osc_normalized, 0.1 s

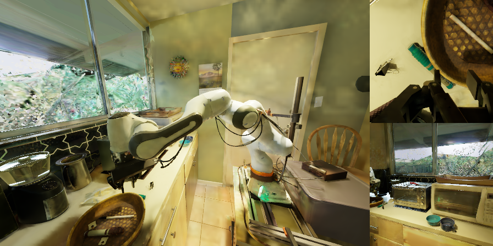R 609 448 344, 16 -8 -98, 47 88 0, 40. Camera 197 759 733, 36 -91 -22, -93 -36 -3

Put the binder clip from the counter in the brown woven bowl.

[-0.011, -0.072, -0.011, 0.002, 0.010, -0.177, 0.10]
